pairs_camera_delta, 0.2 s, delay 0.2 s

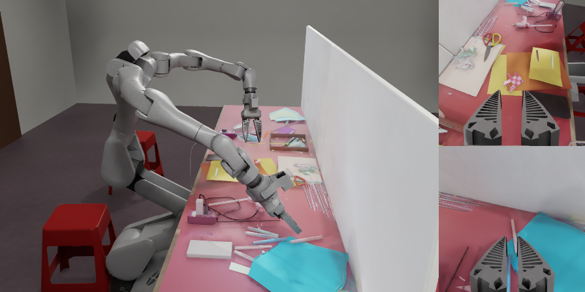R 262 279 1430, 61 69 39, 20 34 -92, 28. L 172 -33 2146, 4 99 -13, -99 2 -15, 60. Camera 810, 0 -94 -34

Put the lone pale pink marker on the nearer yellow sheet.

R: position x=+21 y=+24 z=+2 rotation rx=-0.5 ry=-0.1 rz=-0.2 grip=+1 | L: position x=+0 y=+0 z=+0 grip=+1
